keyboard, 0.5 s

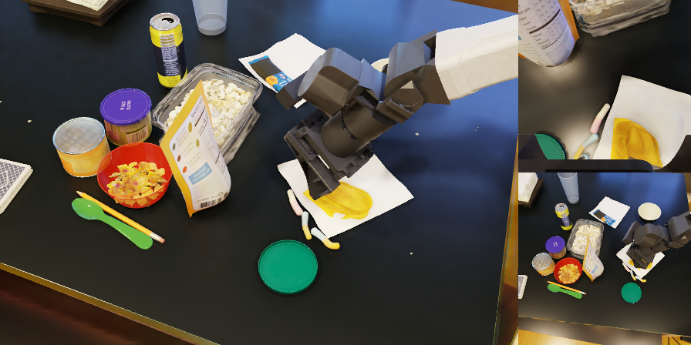R 102 639 515, -40 87 27, 67 7 74, 47. Camera 712, 0 76 65, 100 0 0

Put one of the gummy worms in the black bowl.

> d6 f10 s39 k1 q1 l3 z2
